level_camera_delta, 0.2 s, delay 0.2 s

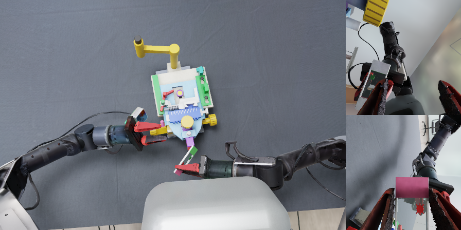R 31 842 78, -91 41 8, -39 -90 18, 33. L -37 828 170, 96 -29 0, -26 -86 43, 55. Camera 1035, 0 97 26, 100 0 0

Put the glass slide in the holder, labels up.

R500500500500500500467 L475501532488518515501
